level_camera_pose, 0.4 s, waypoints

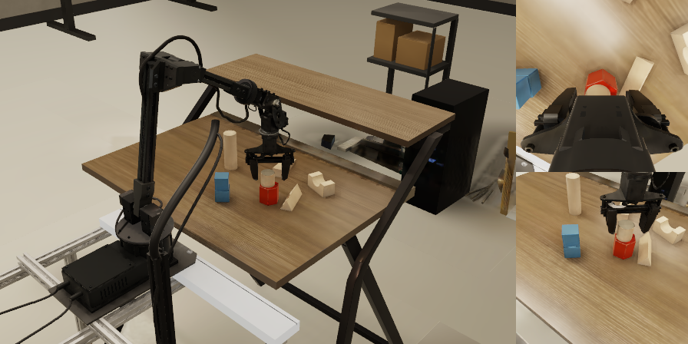R 25 616 1112, 1 100 2, 100 -1 -1, 49. Camera 680, 0 48 88, 100 0 0
R506654528501600502600499499049

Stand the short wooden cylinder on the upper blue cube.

R506656527500600501600500500008
